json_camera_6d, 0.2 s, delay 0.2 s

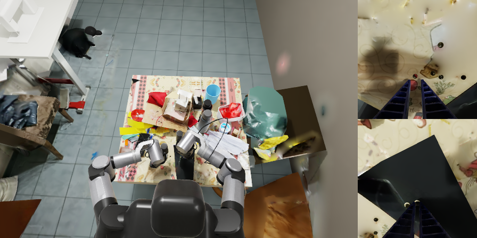R 35 252 1260, -1 42 91, 81 54 -25, 8. L -118 293 1242, -1 41 91, 73 -62 29, 19. Camera 1274, 1 -42 -91
{"right": {"position": [0.035, 0.252, 1.260], "rotation": [0.593, -0.729, 0.341, 0.805, 0.540, -0.245], "gripper": 0.008}, "left": {"position": [-0.118, 0.293, 1.242], "rotation": [-0.686, -0.664, 0.296, 0.727, -0.622, 0.290], "gripper": 0.019}}

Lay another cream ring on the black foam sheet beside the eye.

{"right": {"position": [0.034, 0.253, 1.266], "rotation": [0.596, -0.728, 0.339, 0.803, 0.543, -0.245], "gripper": 0.005}, "left": {"position": [-0.120, 0.298, 1.250], "rotation": [-0.686, -0.665, 0.296, 0.728, -0.621, 0.291], "gripper": 0.019}}
